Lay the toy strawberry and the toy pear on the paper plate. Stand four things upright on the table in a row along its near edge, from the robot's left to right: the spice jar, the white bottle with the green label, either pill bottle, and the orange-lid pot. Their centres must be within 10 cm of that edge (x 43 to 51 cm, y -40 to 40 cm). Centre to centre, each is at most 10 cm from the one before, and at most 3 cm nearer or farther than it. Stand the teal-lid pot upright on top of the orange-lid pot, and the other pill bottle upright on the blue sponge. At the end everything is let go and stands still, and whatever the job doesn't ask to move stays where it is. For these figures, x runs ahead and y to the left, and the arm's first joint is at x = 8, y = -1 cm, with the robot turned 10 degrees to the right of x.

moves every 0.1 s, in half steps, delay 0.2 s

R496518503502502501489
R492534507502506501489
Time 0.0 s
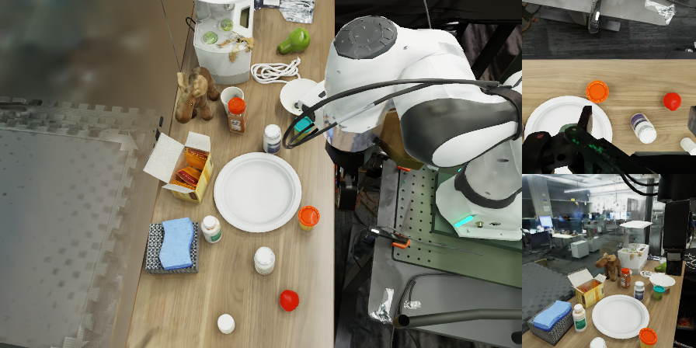C563 R536677328509599491493492401083e647586348

R483576514504512505491
R477610522506518506500
R473638529511524506500
R470654534511526504500
R468660537513526505500
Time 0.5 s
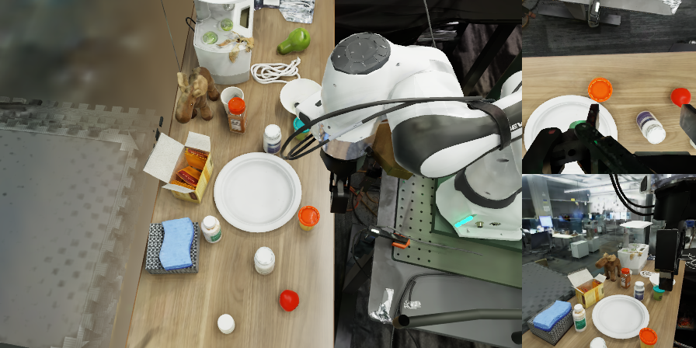C563 R533690330506600492486493401072e641585348

R467662536512526507500
R469648531511524506500
R472636526510522503500
R478604520508516502500
R482578513505512503500
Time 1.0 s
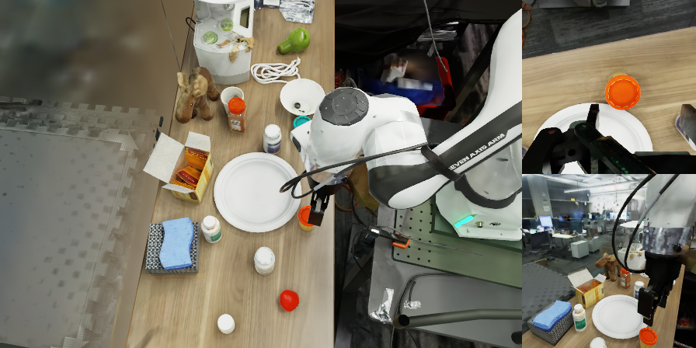C563 R528718336501600498472498404072e624584348

R485544508504508502500
R490520506
R491504504
R491496504
R491494504
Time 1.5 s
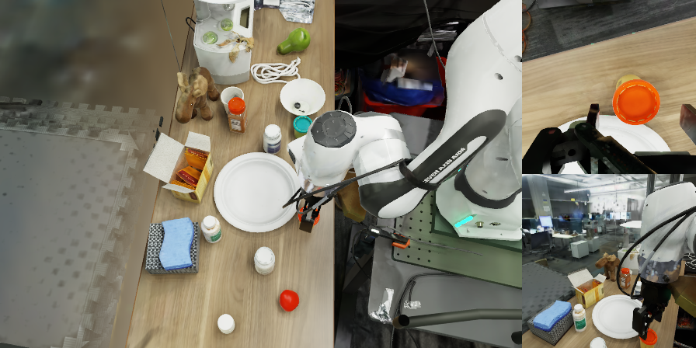C563 R527729337501600499467499405072e612585350

R493494505
R493496505
R495496504
R497498501
hold
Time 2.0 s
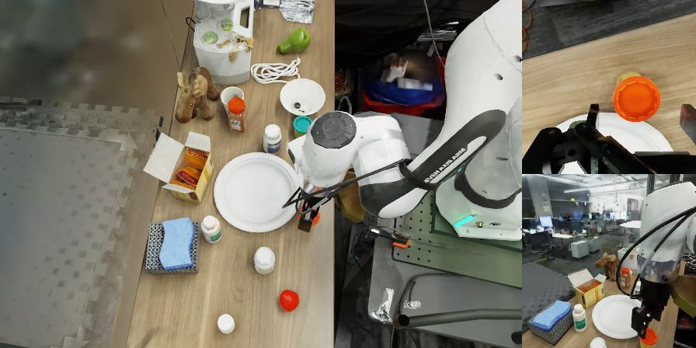C563 R526728338500600500467500406072e612585350

hold
hold
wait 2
R502516501
R502532501
R503548499
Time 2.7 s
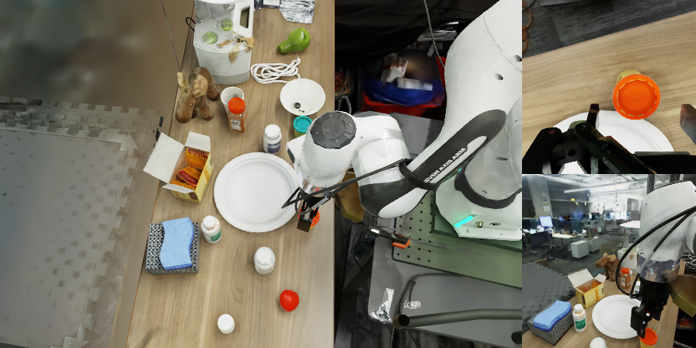C563 R526728338500600501467500406072e611585350

R504562500
R505558498
R504550500
R504532500
R502518501
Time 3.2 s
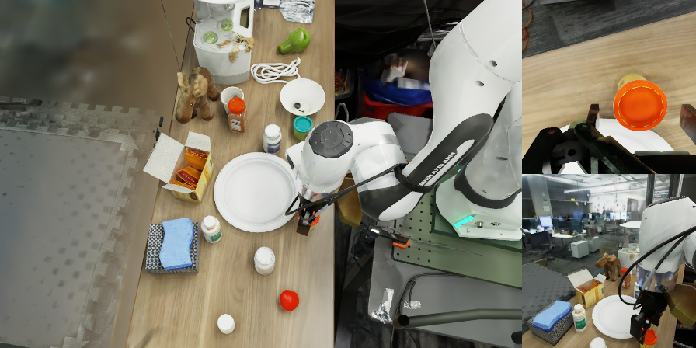C563 R526736337500600501467501406072e606586351

R501510503
R500506504
R500506504
R500506504
R501506503
R502504501
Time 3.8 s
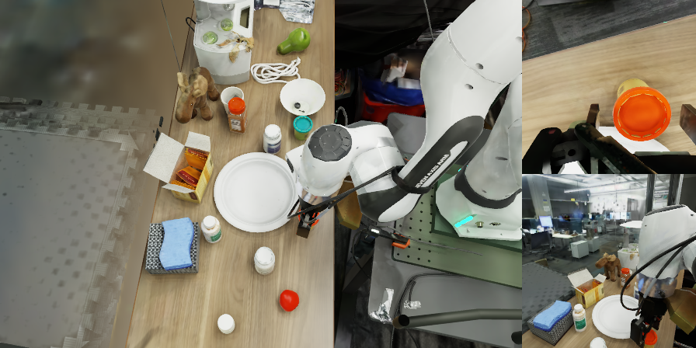C563 R526737337500600501467501406072e603587352

R503504499
hold
hold
hold
hold
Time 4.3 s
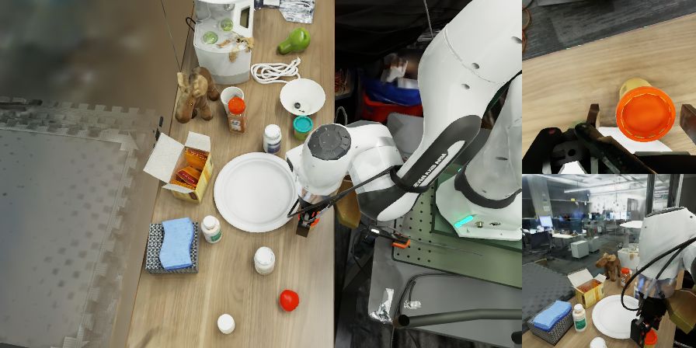C563 R526738338500600500466500406072e602587352

hold
hold
hold
hold
R502498501500500500460
R502500501500500500460
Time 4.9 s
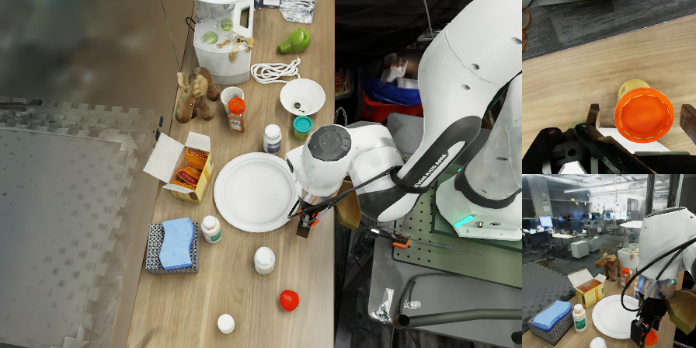C563 R526738338500600500467500406072e602587352

R500500500500500500460
R500500500500500500460
R500478500500500500460
R501456503500500500460
R505426525500500500460
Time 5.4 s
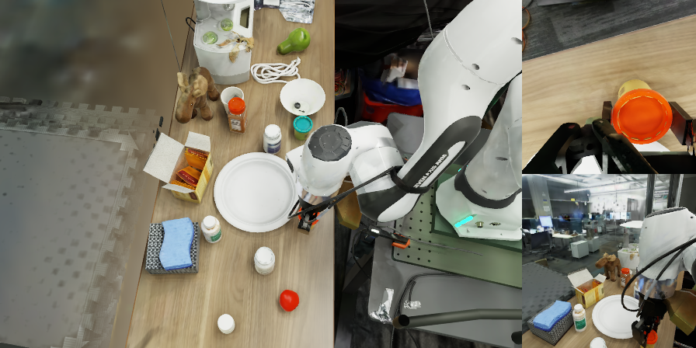C563 R526738338500600500467500406050e604587352

R511398547
R523400592
R531410631
R541444659
R545474668
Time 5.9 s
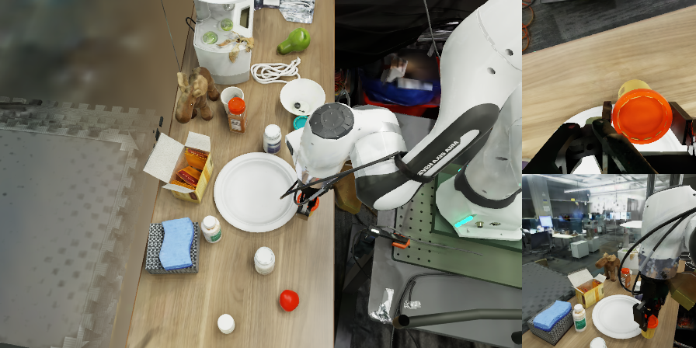C563 R526726348498600501466500406050e613585352

R542502657496496495490
R538522644496496495490
R527540617497496496490
R518554596499494497490
R508568561499494497490
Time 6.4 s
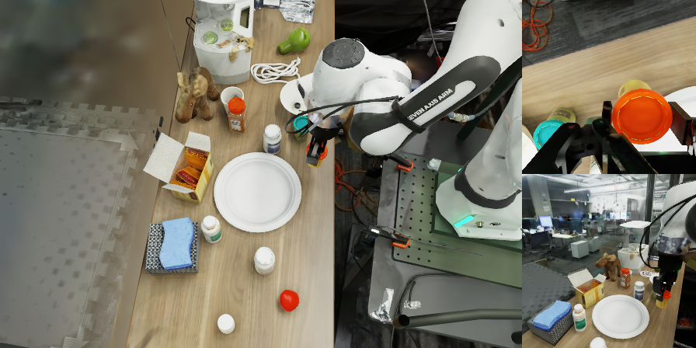C563 R533725378499600500464500407050e618584355

R501574535499494497490
R495564518499494497490
R493552510
R493532510
R489516512
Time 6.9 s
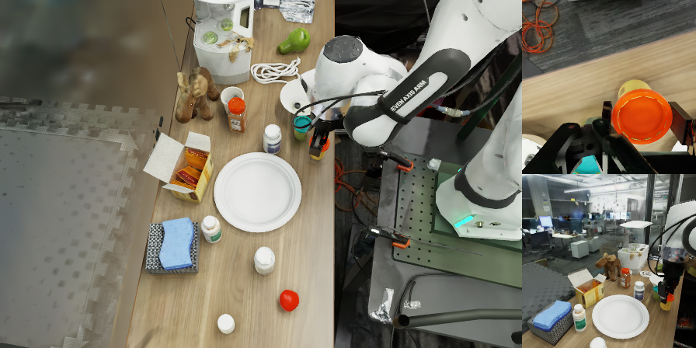C563 R535736384500600500465500406050e610585360

R488506514
R488500514
R488500514
R489500512
R492500511
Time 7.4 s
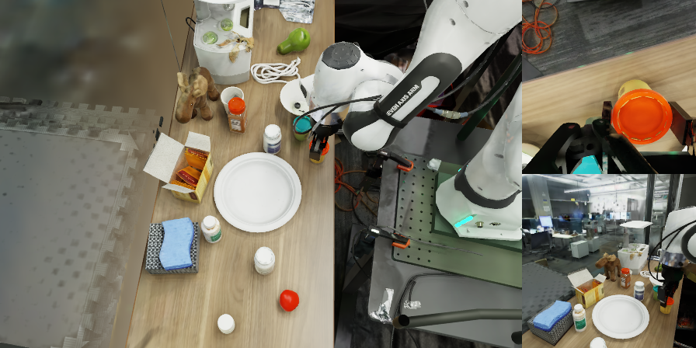C563 R535738384500600500466500406050e607586361

R493502508
R496502503
hold
R502500496
R503498495
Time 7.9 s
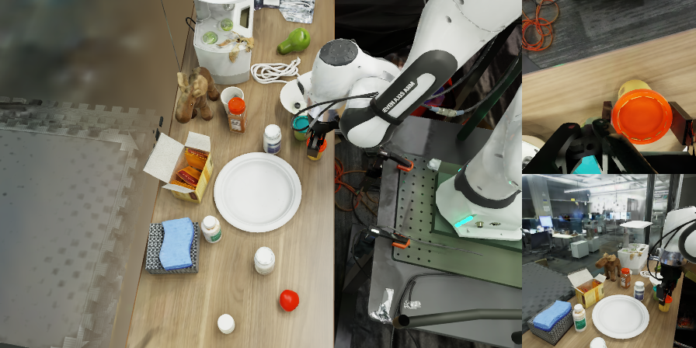C563 R533738386500600500467500406050e606587362

R502498496
R504498497
R504498497
R503498499
R503498499
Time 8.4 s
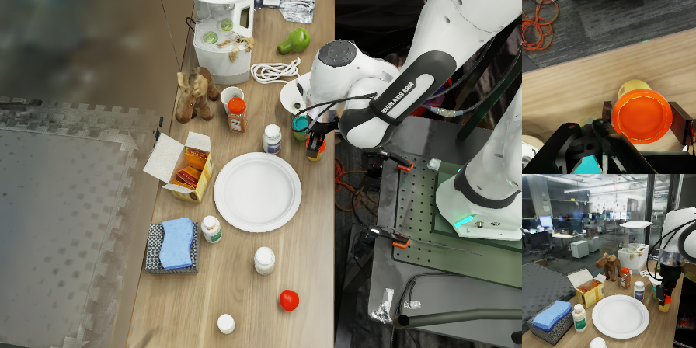C563 R533738386500600500467500405050e606587362

R503498499
R503498499
R503498499
R503498499
R503498499
R503498499
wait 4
R501496498499500502521
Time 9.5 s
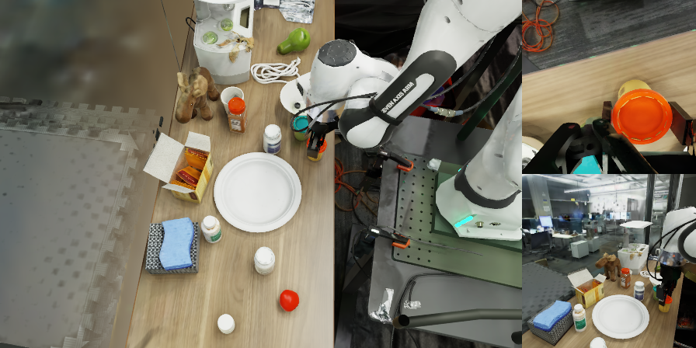C563 R534738386501600500467500405050e606587362

R501496498499500502521
R501496498499500502521
R501496498500500500514
R504480497500500500505
R504462497
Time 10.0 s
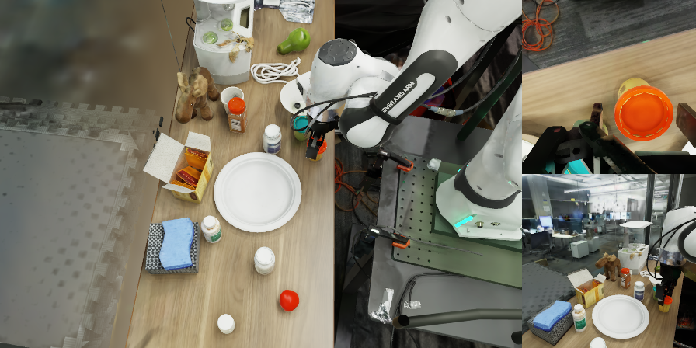C563 R533738386500600500467500406071e607586362

R488432500499498502500
R476408503499494502500
R430404512499482502500
R387408520499470502500
R359440526499464502500
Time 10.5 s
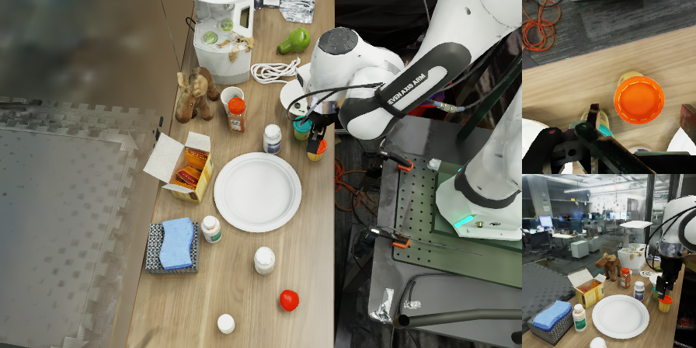C563 R531727387501600501470501405072e612585359

R345472525498462499500
R370512521497470496500
R396542516496478495500
R431550510496486495500
R456542506497490496500
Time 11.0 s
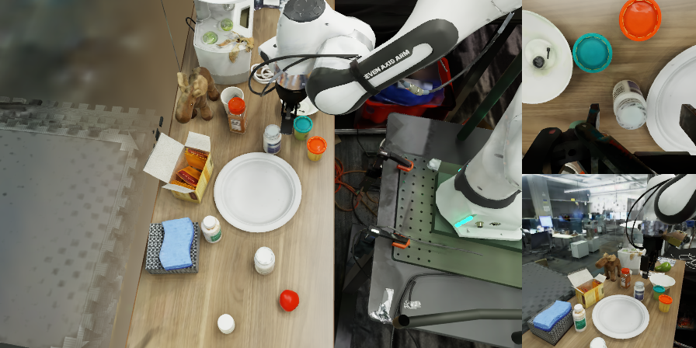C563 R511716391498600501489501401072e609586360

R470530504497494496500
R476518503
R479514500
R481514501
R486514501
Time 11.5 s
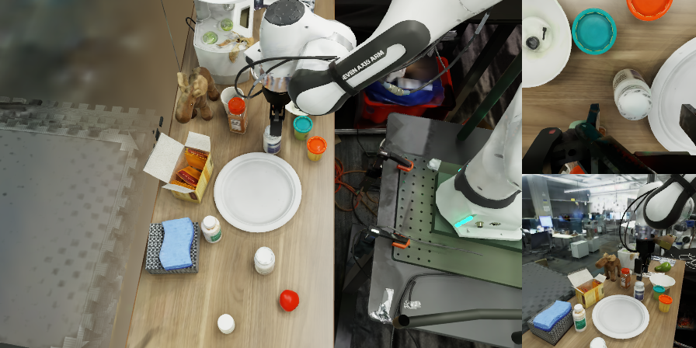C563 R507719392500600500492500400072e602588363

R490514501
R495510502
R497504501
hold
R502496501
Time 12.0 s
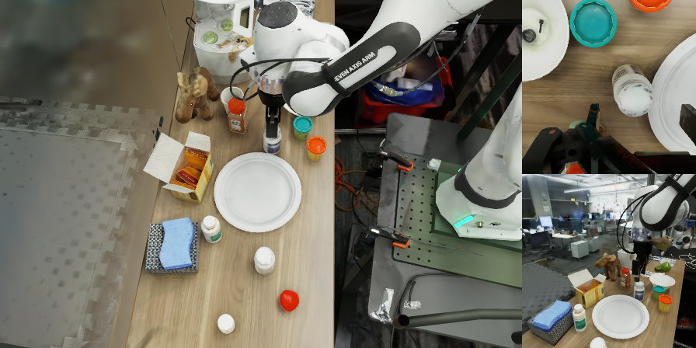C563 R505722392501600500493500400072e599589364

R504494500
R504496500
R504496497
R504496497
R504496497
R504496497
R504496500
R504496500
R504498500
R505500498
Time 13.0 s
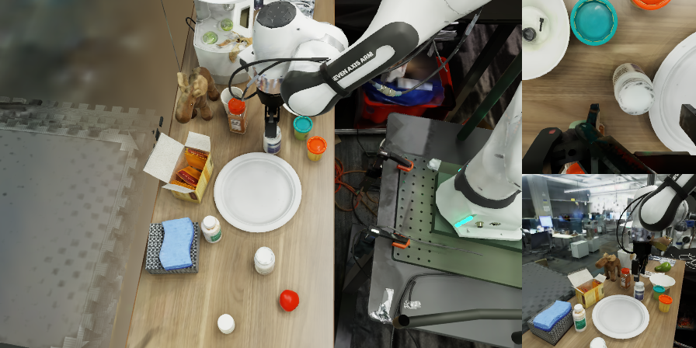C563 R505721392500600500493500400072e599589364

R505502498
R505502498
hold
hold
hold
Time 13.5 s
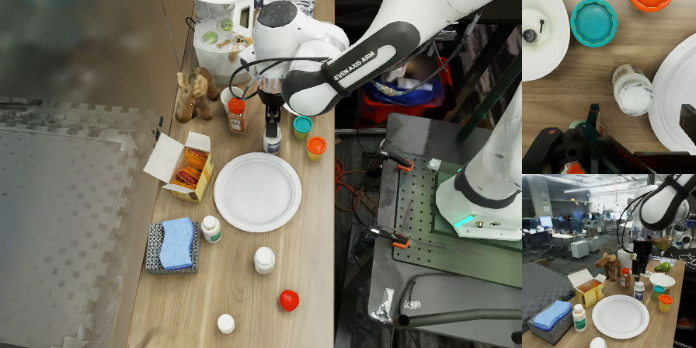C563 R506721392501600500493500400072e599589364

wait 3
R497518501
R499536502
R498558504
R494576503
R490584506
R487584507
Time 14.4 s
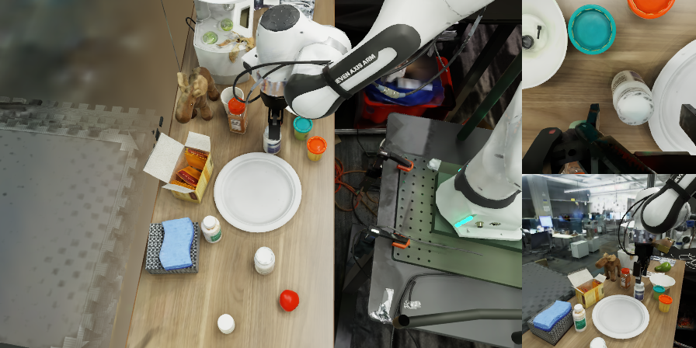C563 R507725391501600499493499400072e598590365

R485568506
R485554506
R483536507
R483522507
R483514507
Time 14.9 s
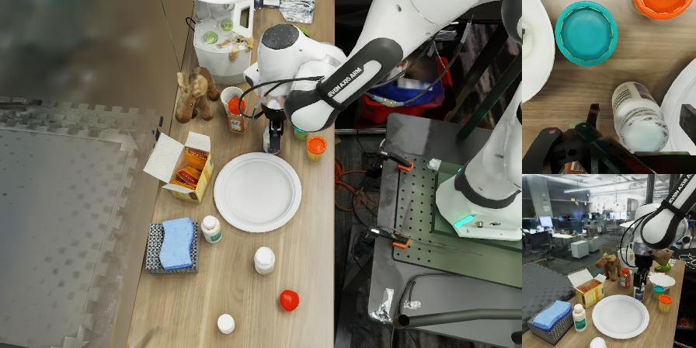C563 R508735391501600498492499400072e592593367

R485512508
R485512508
R485512508
R485512506
R488510505
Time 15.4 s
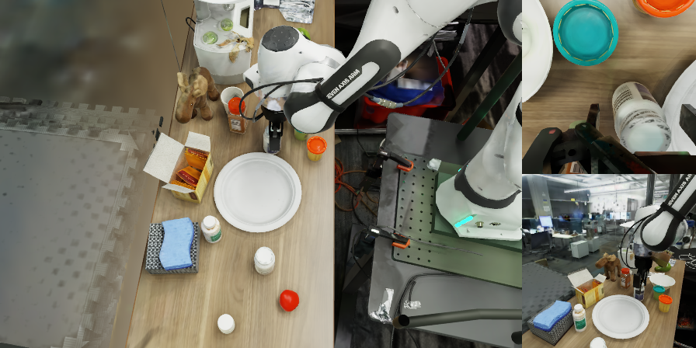C563 R507736391500600499492499400072e591593367

R491506504
R494502503
R496500503
hold
hold
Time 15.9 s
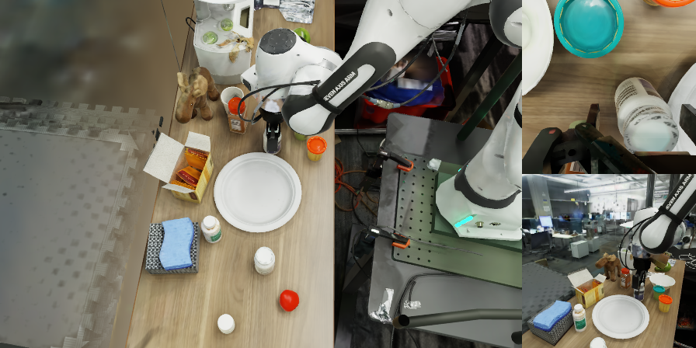C563 R506738392500600500494500400072e589594368

hold
hold
hold
hold
hold
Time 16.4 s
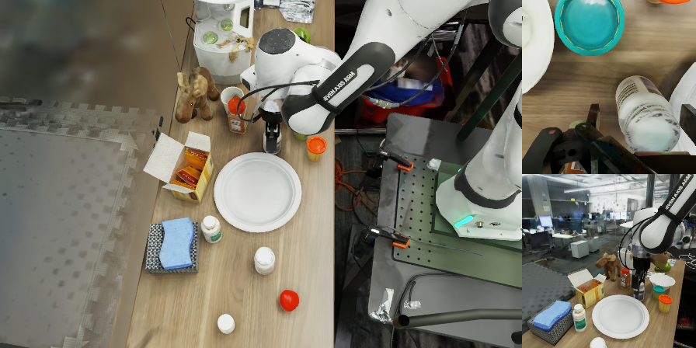C563 R505737392500600500493500400072e589594368

hold
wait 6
R503498499500500500460
R503500499500500500460
R503500499500500500460
R503500499500500500460
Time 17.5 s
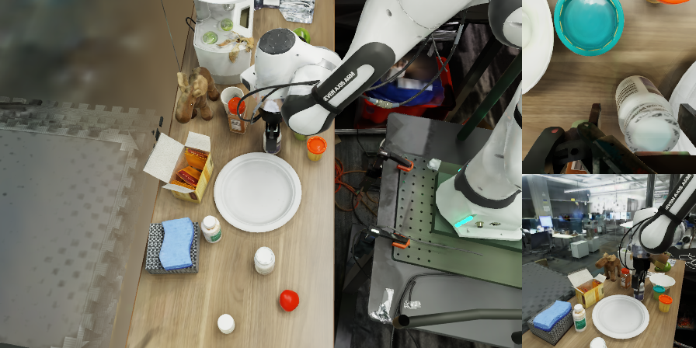C563 R505737392500600500493500400059e589594368

R503502499500500500460
R503502499500500500460
R504478497500500500460
R506452497500498500460
R530416473500478500490
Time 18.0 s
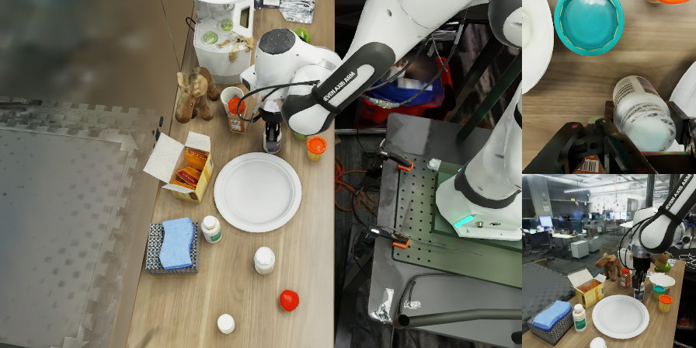C563 R505737392500600500493500400047e591593367

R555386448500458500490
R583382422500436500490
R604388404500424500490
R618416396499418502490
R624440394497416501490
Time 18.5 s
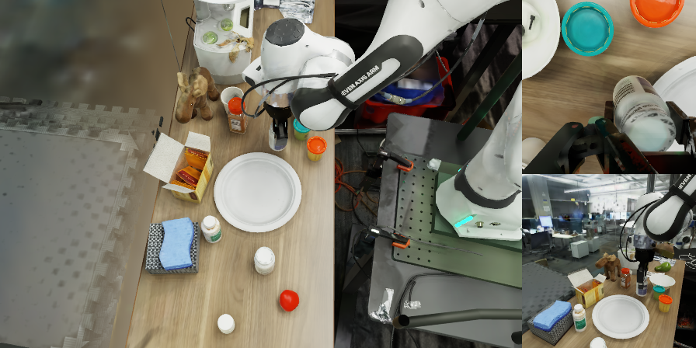C563 R512723384501600501517501402047e603588361

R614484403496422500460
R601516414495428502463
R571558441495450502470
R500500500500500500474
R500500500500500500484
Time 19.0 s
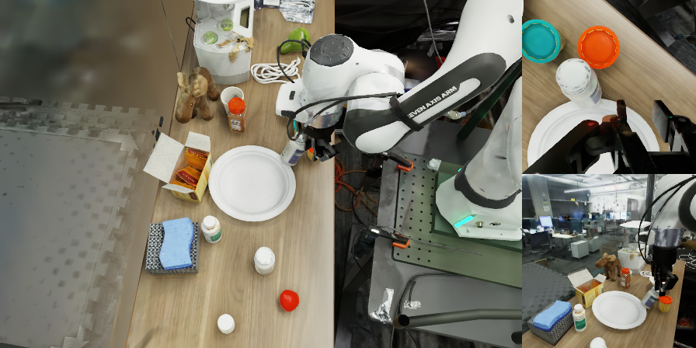C563 R531720368502600502559500420017e622583353

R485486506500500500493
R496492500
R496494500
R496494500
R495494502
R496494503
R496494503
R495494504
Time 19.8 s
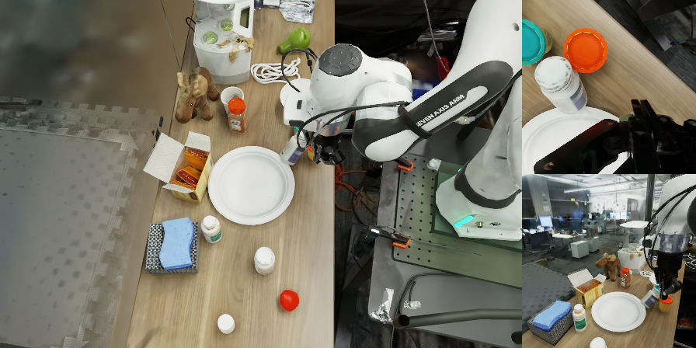C563 R532721367502600502559500419001e623583353

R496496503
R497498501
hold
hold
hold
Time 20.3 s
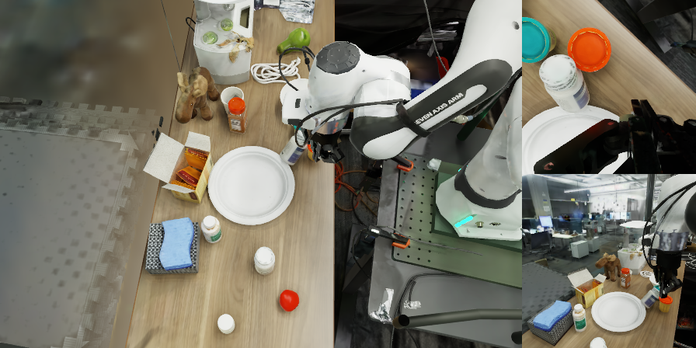C563 R531720368503600502560500420001e623583352

R499500497499502502540
R499498497499502502540
R487494511494498506540
R478488524493496510540
R459480546486492517540
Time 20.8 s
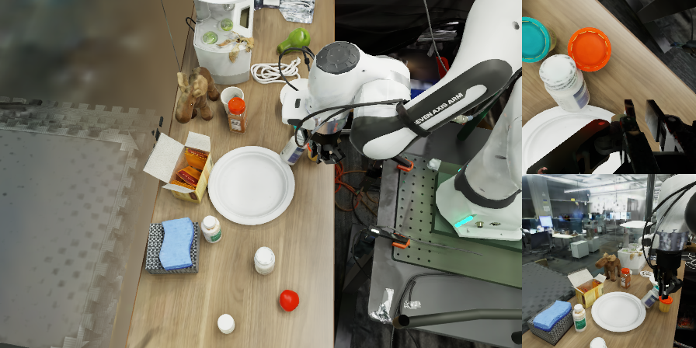C563 R531720368502600502560500420022e623583353

R448476563481488522540
R437480575478486527531
R432486579480486528522
R441522563486490522513
R452556547491492516500
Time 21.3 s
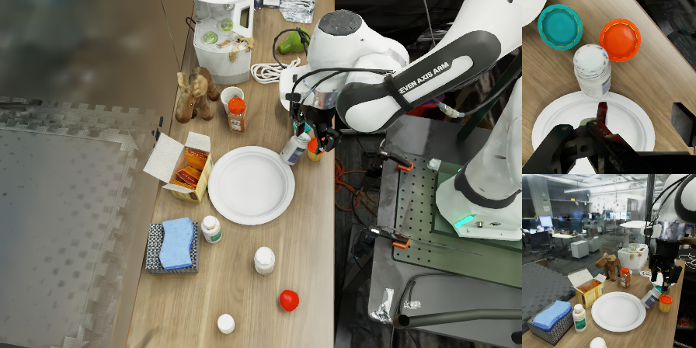C563 R524714378491599490566498425067e621584355

R468588526495496509500
R476608514
R484608509
R485602510
R486586513
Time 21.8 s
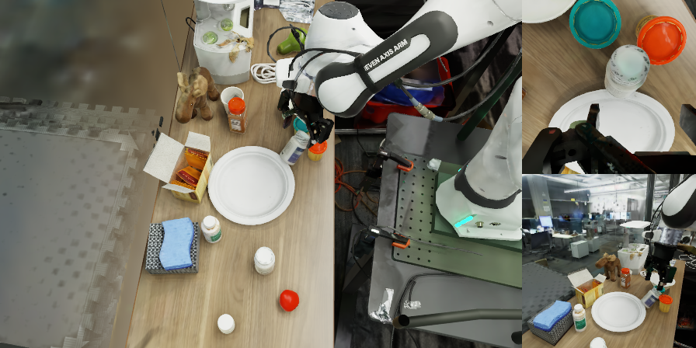C563 R520725382486598483569497428072e611585360

R486572513505502503500
R487556511505502503500
R488544509505502503500
R490530510505502503500
R492520511505502503500
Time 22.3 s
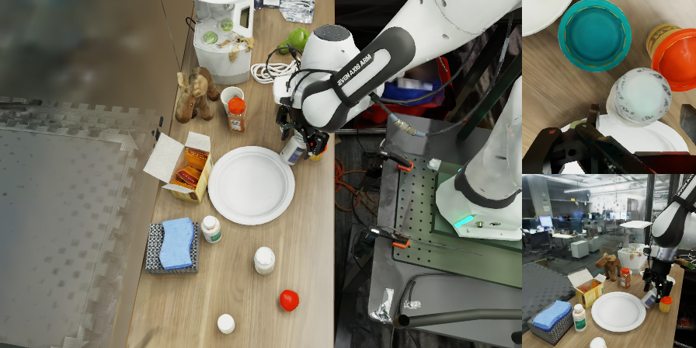C563 R519737382486597482569497428072e600588362

R492512511505502503500
R493510512505502503500
R493510512505502503500
R496510511505502503500
R497510510505502503500
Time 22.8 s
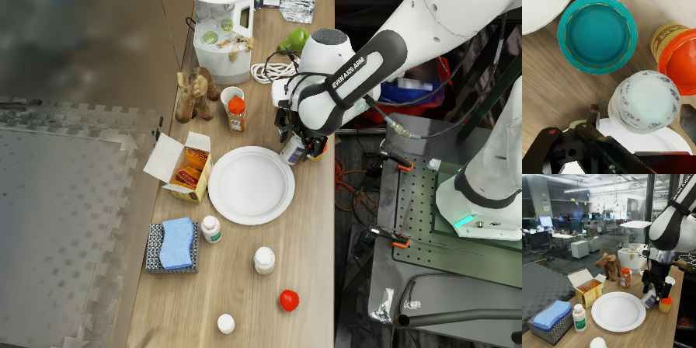C563 R519738382486597483570497428072e598589363

R499508506
R499504502
hold
hold
hold
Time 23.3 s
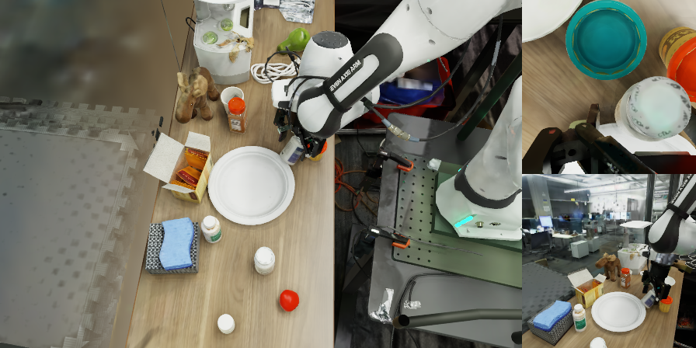C563 R518740383485598485569500428072e596590363

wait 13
R504500497
R504500497
R504502497
hold
hold
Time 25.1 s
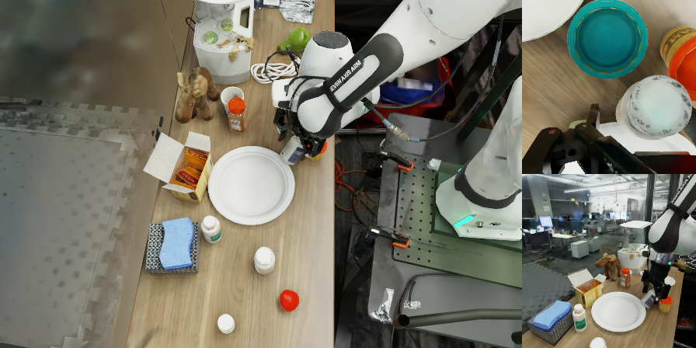C563 R518739384484598485569500428072e597590363

hold
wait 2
R500500500500500500460
R500500500500500500460
R500502500500500500460
R500502500500500500460
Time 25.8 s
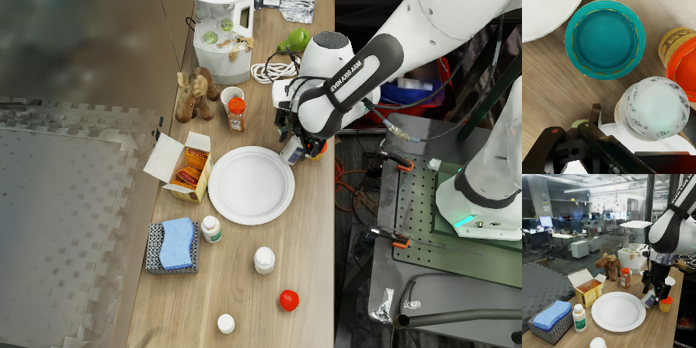C563 R518740384485598485569500428059e597590363

R500502500500500500460
R500504500500500500460
R500482500500500500460
R500462500500500500460
R510446490510500490490
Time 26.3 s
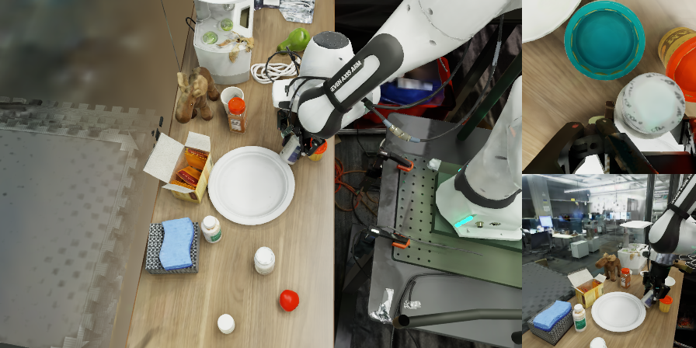C563 R518740384485598485569500428046e598589362

R524438477519500478490
R541444458531502464490
R553454445542502457490
R557470445549504452490
R555480450552504451490
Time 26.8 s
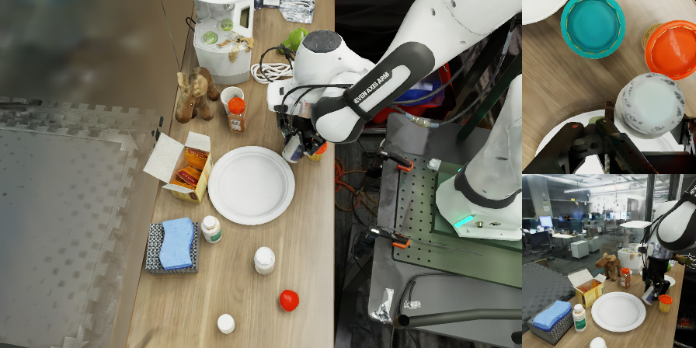C563 R522732378499600497570499429046e603587360

R543492459550504454490
R531502469549504456490
R518522480543504462490
R509542484539502466490
R496558498529502477490
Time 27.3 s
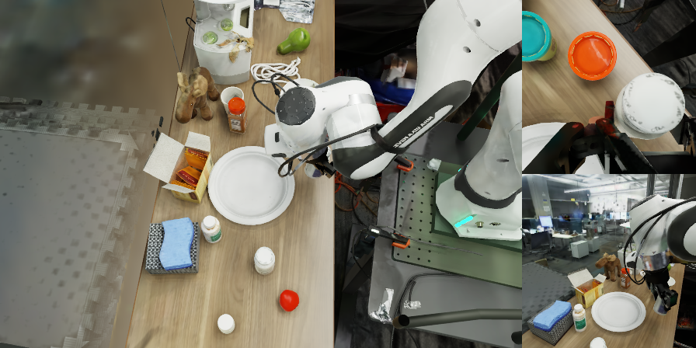C563 R534729367527593524570498428046e603587355

R487566507519502485490
R483558514514502492490
R480546516512502495490
R476530514510500499490
R474518513508500502490
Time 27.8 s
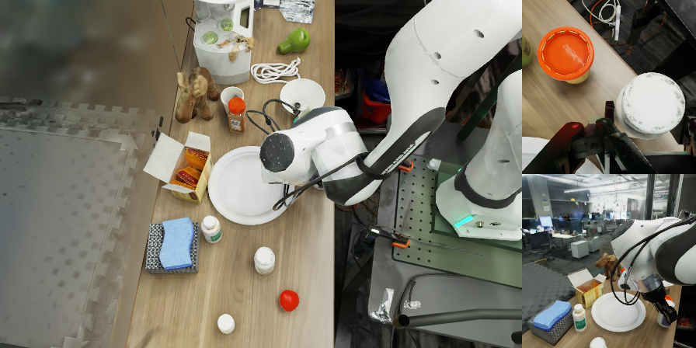C563 R537738365537587532569497427046e593591353

R475510512508498502490
R477508513507498504490
R478508511505498503490
R478508511505500503490
R482508508
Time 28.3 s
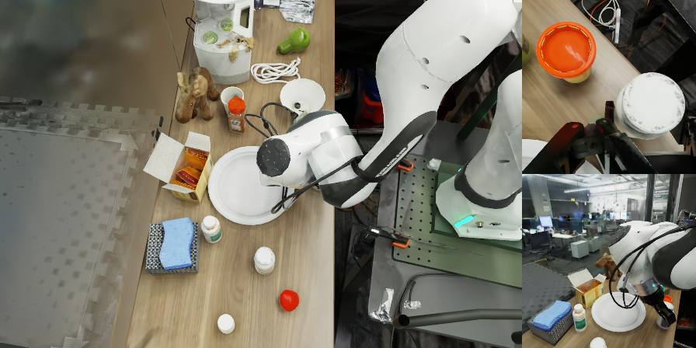C563 R536739365537587533569498427046e590592353

R487508507
R494508503
R497504501
hold
hold
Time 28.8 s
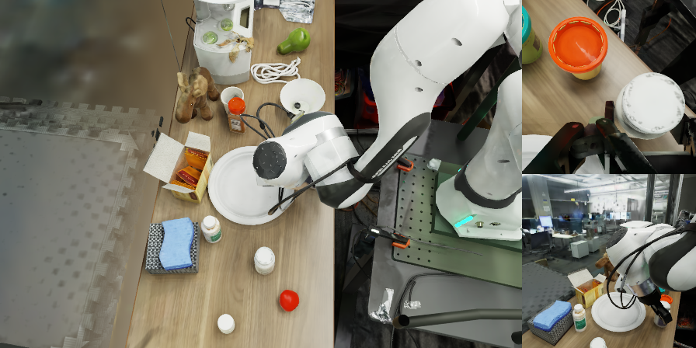C563 R533741366536587535569500427046e588593353

hold
hold
R503500499500500500526
R503498499500500500526
R503498499500500500526
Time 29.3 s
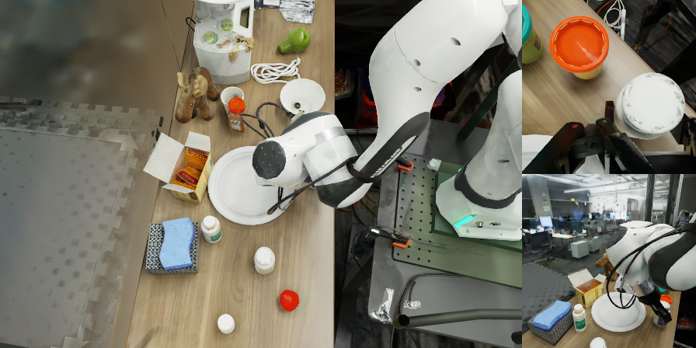C563 R533741367536587534569500427046e588593353

R503496499500500500518
R503474499500500500509
R502452501
R498400499
R498354499497500501500
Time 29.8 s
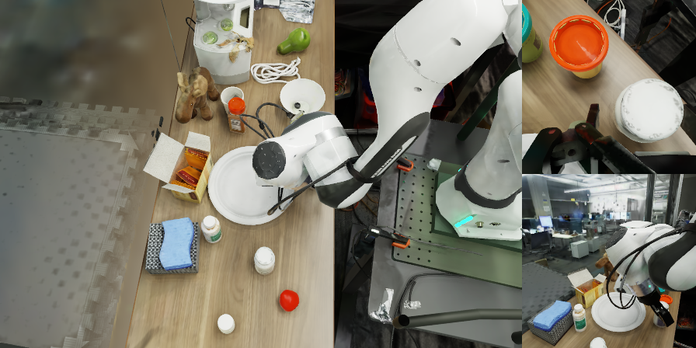C563 R533740366536587534569500427072e590592353

R474344493489500508500
R452352483480502516500
R415414476468502526500
R388472471459504533500
R370540468455502537500
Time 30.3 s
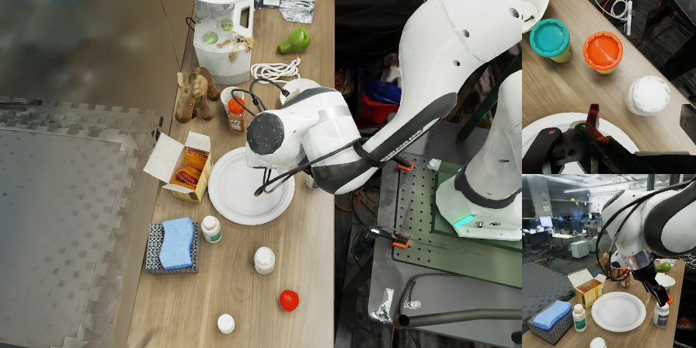C563 R523718365527591530568504426072e599588353

R361586470455502537500
R376616476460502531500
R392630480468502526500
R425624487478500515500
R453614490486498508500
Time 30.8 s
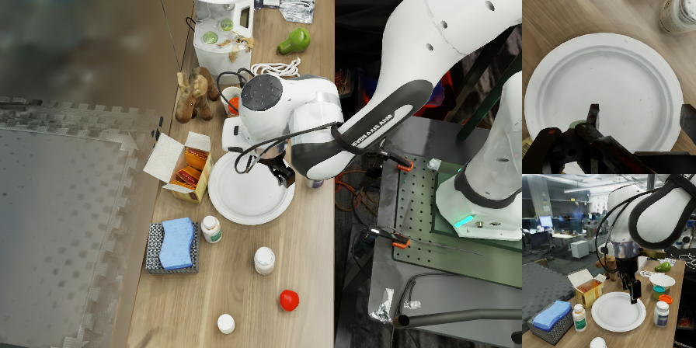C563 R501730360503600506565502424072e592591356

R471584491492498502500
R481560492495498502500
R492530486
R499512481
R508500477
